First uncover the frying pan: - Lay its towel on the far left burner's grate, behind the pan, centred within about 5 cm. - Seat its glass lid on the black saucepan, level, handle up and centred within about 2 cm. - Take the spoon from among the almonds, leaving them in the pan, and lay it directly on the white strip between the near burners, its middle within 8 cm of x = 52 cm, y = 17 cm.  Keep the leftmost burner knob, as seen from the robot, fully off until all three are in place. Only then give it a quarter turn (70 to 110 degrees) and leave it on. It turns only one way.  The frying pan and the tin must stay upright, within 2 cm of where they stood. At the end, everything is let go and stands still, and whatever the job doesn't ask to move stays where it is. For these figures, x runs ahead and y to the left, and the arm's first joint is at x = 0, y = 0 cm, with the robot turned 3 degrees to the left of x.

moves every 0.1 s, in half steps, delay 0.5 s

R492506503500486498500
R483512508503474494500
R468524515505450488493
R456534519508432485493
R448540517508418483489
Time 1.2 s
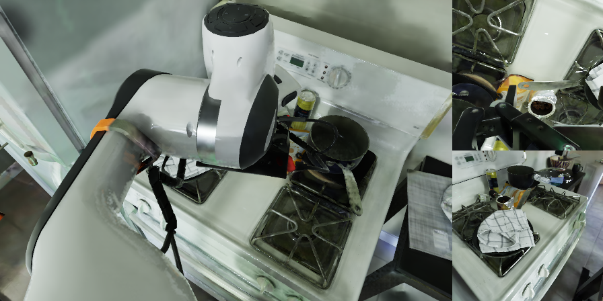C553 R513625341512598516403508525088e471562215

R446540514510410481495
R446538512510406479491
R446538512510406479500
R444538512510406479491
R442538514512406481495
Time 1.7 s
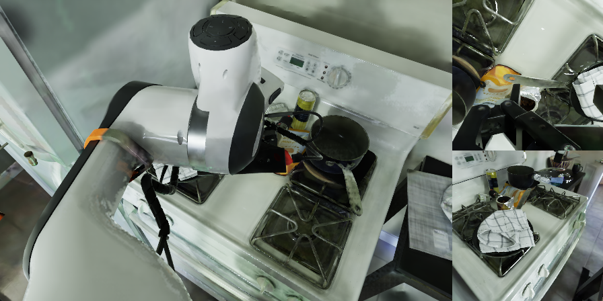C553 R508629344512597520401512501081e471562214

R442538514512404481491
R442538516512404483495
R440538516512404483491
R440538518512406483495
R439540522510406483491
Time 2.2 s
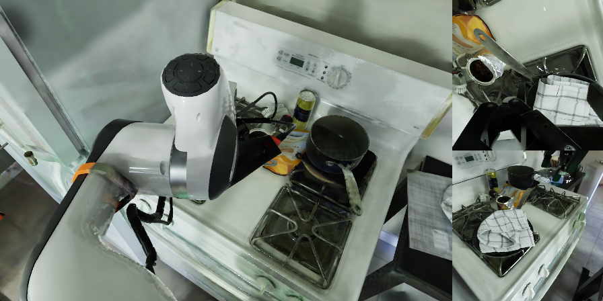C553 R497638349509595531419525447068e473562211

R439542526510406483500
R441540528510410485491
R447538529510416485500
R455532525509428489494
R461526522509438491500
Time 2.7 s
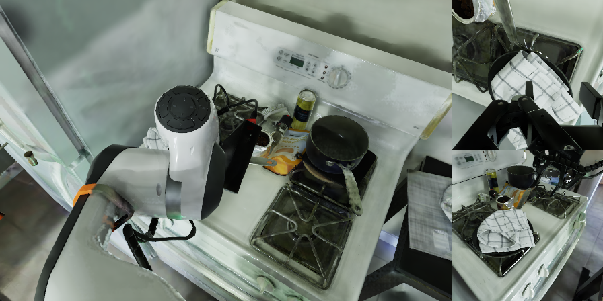C553 R486646352499592539466536413056e478562211

R472516519507452493500
R478510518507464495500
R486502515504478496500
R492496515504488500500
R497492514504494502500
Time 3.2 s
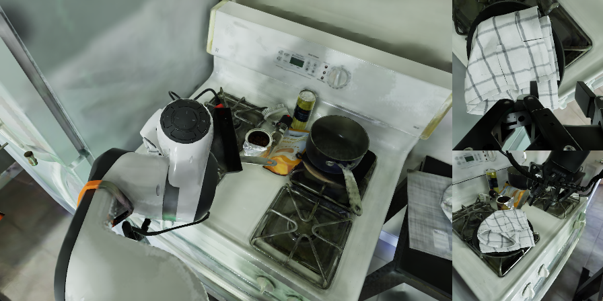C553 R476653355488591539519540410046e482562216

R499490514504496502500
R499490514
R499490514
R499492512
R499496510
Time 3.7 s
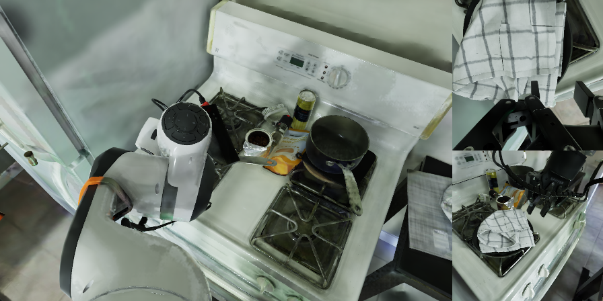C553 R473656356484591537536540416045e483562219

R499500506
hold
hold
hold
hold
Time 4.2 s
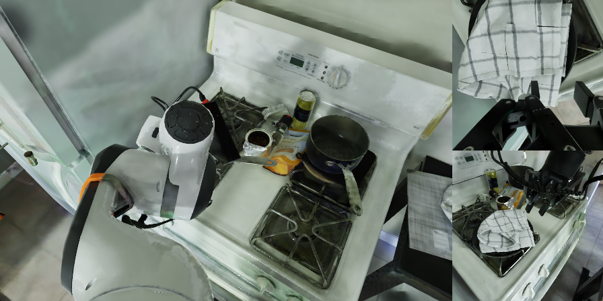C553 R472655357483591538537542417045e483562219

hold
R498518504
R495538510
R493558513
R493572513
R495568510
R496560504
R498546498
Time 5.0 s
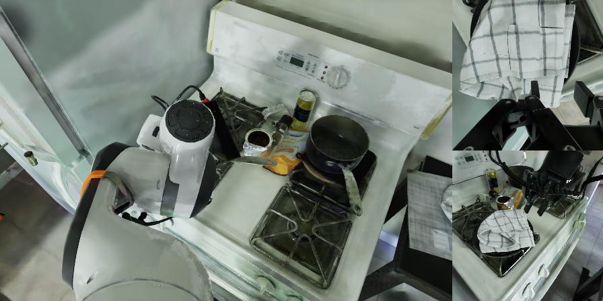C553 R472656358483591539536542417045e483562221

R499538494
R499526492
R499516490
R499508490500498500460
R499504490502498500460
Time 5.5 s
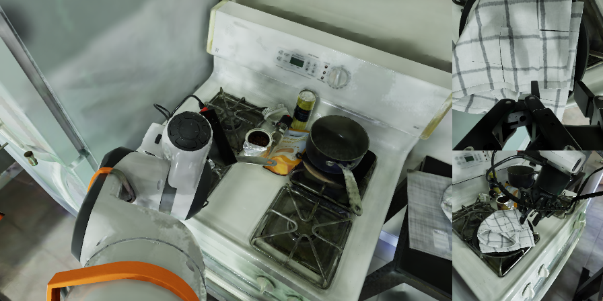C553 R471666361483591538536542417045e481562229

R499504490502498500460
R499504488500500500466
R497504488500500500470
R497502488500500500470
R497502488500500500470
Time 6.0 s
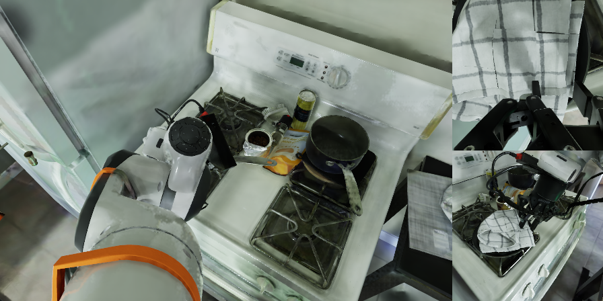C553 R471670362483591538537542417038e480562231

R497500490
R497500490
R497500492
R499500494
R498500496
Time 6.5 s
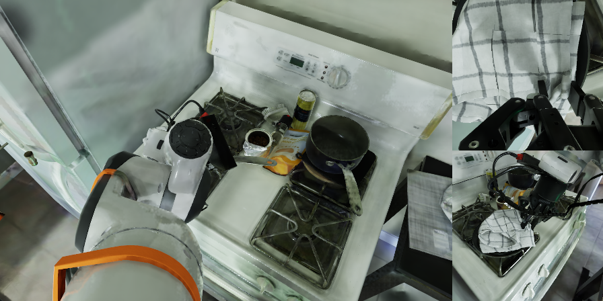C553 R471670362483590539537543417030e481562231

hold
hold
hold
hold
hold
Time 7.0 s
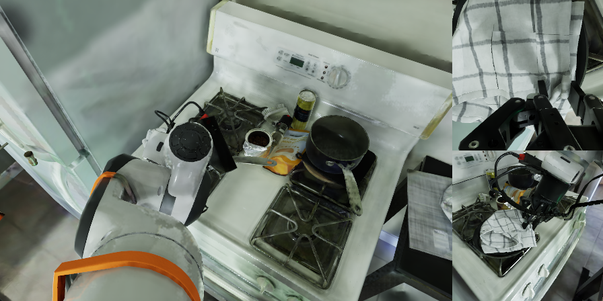C553 R471670361483590540537543418030e481562230

R498476504
R495450508
R492404521
R490368535
R484340559
R480326578
R473320588
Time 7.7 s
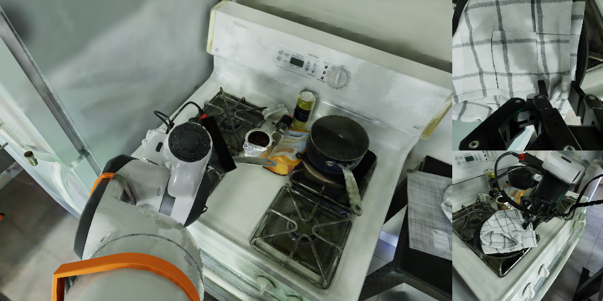C553 R471670360483590539537543418030e481562229

R476324590
R491336588
R501348589
R525388609500522498490
R544424631500538498490
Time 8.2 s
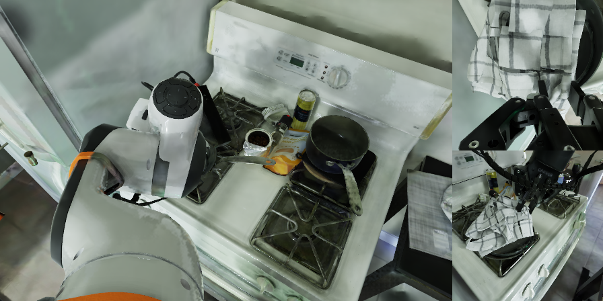C553 R465644366482590539538543418030e481562225

R569470660502554498490
R583502682502564500490
R594520695502570500490
R597526703506572501490
R599534704508574501490
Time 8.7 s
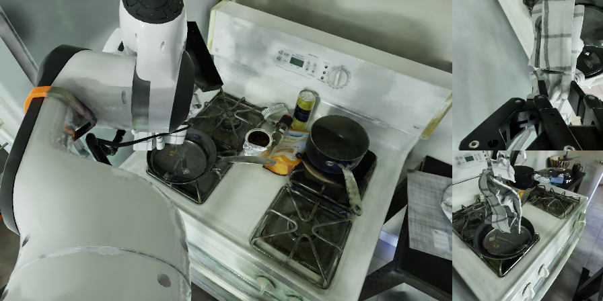C553 R464618375482590540534544417030e480562229

R601542700510574499490
R597554685510570499490
R592564671510566497490
R579562647508558497490
R567556626506550497490
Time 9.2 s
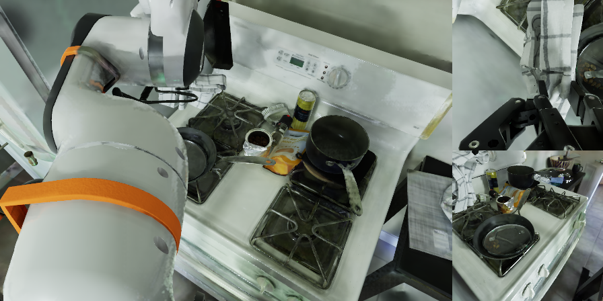C553 R479619399498590543499543410030e476567251

R549540602506536497490
R537528584506528497490
R523514563506516497490
R515504546506510497490
R508500535504504496490
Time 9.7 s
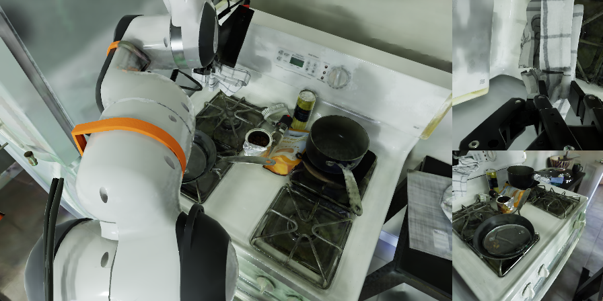C553 R495630423515589543462545419030e475582275

R505498527
R505500525
R506502523
R504502523
R502496518
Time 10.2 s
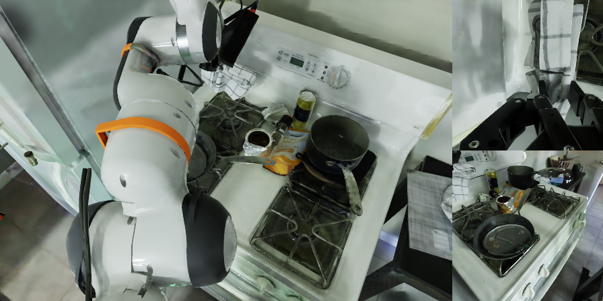C553 R500635432521588541451546426030e475594287

R499488512
R497484506
R498486502
R498492498
hold
